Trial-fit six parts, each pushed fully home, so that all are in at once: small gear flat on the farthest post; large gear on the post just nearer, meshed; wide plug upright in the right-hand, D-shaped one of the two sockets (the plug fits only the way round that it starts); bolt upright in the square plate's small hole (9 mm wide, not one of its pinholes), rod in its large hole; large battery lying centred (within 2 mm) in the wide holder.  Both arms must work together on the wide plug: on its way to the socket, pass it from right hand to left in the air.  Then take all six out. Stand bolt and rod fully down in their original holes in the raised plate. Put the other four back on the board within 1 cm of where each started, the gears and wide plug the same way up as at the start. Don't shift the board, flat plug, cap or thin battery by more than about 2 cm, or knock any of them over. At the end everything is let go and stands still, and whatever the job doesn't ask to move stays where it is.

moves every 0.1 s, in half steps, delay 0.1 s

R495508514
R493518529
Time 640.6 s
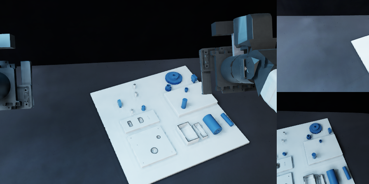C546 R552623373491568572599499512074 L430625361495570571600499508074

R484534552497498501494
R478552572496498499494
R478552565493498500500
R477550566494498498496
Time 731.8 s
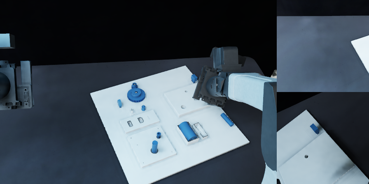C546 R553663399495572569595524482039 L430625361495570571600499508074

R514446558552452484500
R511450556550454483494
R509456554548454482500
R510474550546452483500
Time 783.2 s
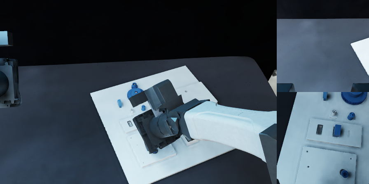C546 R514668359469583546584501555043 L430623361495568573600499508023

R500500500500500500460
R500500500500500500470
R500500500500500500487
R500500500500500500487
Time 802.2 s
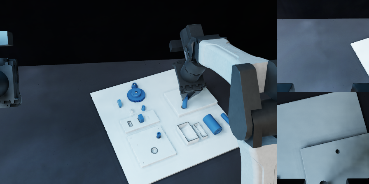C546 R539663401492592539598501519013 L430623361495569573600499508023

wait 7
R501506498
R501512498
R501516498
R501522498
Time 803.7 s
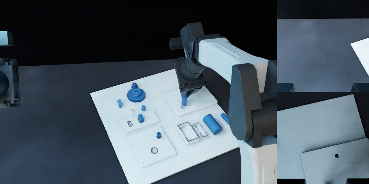C546 R539662403491590542598501519013 L430623361495569573600499508023

R501528496491500499490
R501528496491500499490
R501532491491500499490
R502536489489500498490
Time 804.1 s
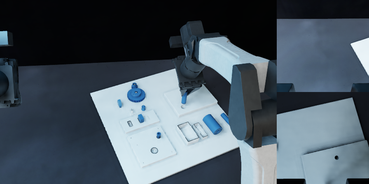C546 R539661404491590543598501519013 L430623361495569573600499508023

R502534489489500498490
R502528489491500499490
R501516491
R501510491
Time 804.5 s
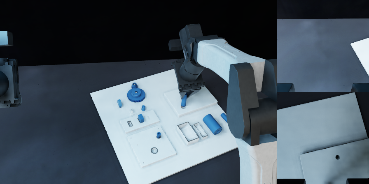C546 R539664403492591541598501519013 L430623361495569573600499508023

R501510491
R501510491
R501510491
R501510491
R501510491
R501510491
R500510493
R500510493
R500510493
R499498497498500499490
R499486502500500500490
R501484496
R500484490
R501482484497500501490
R501482481
R501484481
R501488481
R501488481
R501488481
R501488481
R501488481
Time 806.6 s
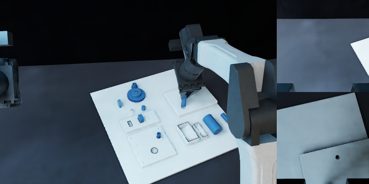C546 R539664403491591541598501519013 L430623361495569573600499508023

R500488483
R500488486
R500488486
R499488487
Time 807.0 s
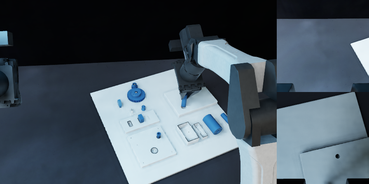C546 R539664403492591541598501519013 L430623361495569573600499508023

R500488490
R500486500
R499486504
R499486509
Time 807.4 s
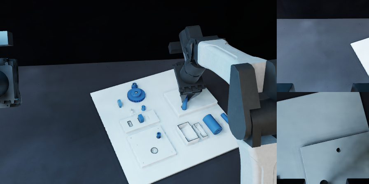C546 R539665400492592537598501519013 L430623361495569573600499508023

R498488513
R500488514506500502490
R499488516506500502490
R500488514506500502490
R500488514507500500490
R498488513506500502490
R498488513
R498488513
R498488513
R498488513
R498490513
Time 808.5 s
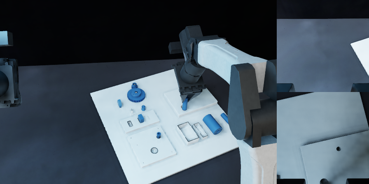C546 R539664400492592537598501519013 L430623361495569573600499508023

R499494509
R498498506
hold
hold
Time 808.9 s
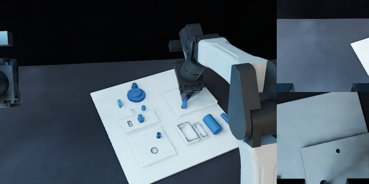C546 R539663401492592538598501519013 L430623361495569573600499508023

hold
hold
hold
hold
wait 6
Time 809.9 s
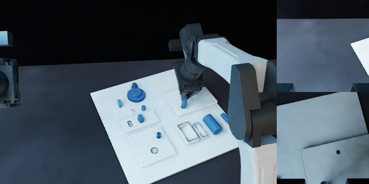C546 R539663401491592539598501519013 L430623361495569573600499508023

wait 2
R501506498
R503510499
R503516499
R502522497
R503522495
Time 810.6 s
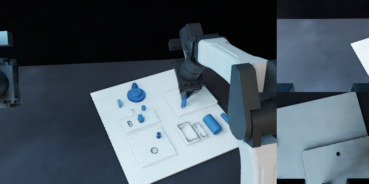C546 R539663402491591541598501519013 L430623361495569573600499508023

R503526492
R504528491494500498490
R504528491492500497490
R504528491492500497490
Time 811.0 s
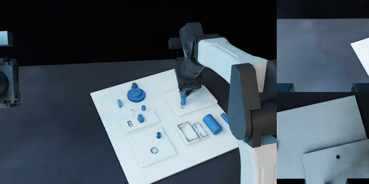C546 R538662403491590542598501519013 L430623361495569573600499508023

R504528491492500497490
R503528492492500497490
R503528492492500497490
R504528491492500497490
R506528492492502497490
R506528492492502497490
R503526492492500497490
R503526492492500497490
R503526492492500497490
R504520493494500498490
R502512494
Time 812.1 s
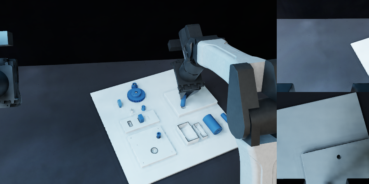C546 R538664403491591541598501519013 L430623361495569573600499508023

R502510494
R502510494
R502510494
R502510494
R502510494
R502510494
R502510494
R502510494
R502510494
R502508494
R501498498
R499486502500500500490
R502484497
R506482492498500499490
R509482487
R510482485496500499490
R508484484
R510488485
R510488485
R510488485
R510488485
R510488485
R510488485
R510488485
R510488485
R507488486
R506488487
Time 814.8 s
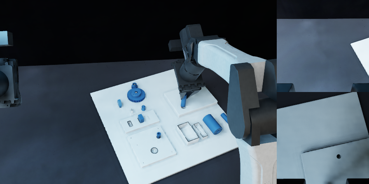C546 R539664403490591540598502520013 L430623361495569573600499508023

R505488489
R503488492
R501486503
R499488504
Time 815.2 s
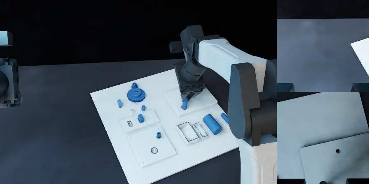C546 R540665400491592537598502520013 L430623361495569573600499508023

R499488509506502499490
R499488512507502500490
R498488513507502500490
R497488512507500500490
